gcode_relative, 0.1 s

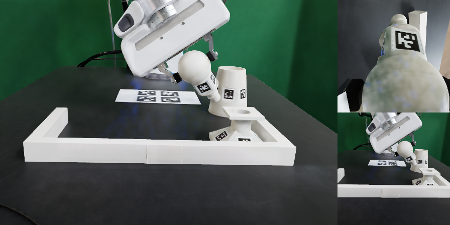R 513 27 120, 30 53 -79, 17 79 59, 60. Camera 1092 -71 212, -95 9 -30, 8 100 5

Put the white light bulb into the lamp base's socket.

G91 G1 X5.1 Y4.9 Z3.1 A-1.8 B-2.4 C3.2 S18.3
